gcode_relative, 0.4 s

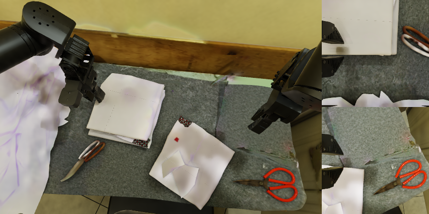R 366 -245 200, -4 2 -100, -90 42 4, 25. L 445 294 77, -1 0 -100, 8 100 0, 25. Camera 157 12 758, 38 4 -92, 11 -99 0

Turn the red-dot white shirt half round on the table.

T1 G91 G1 X0.0 Y0.0 Z0.0 A0.0 B0.0 C0.0 S26.0
T2 G91 G1 X0.4 Y4.2 Z74.6 A0.0 B0.0 C0.0 S25.9
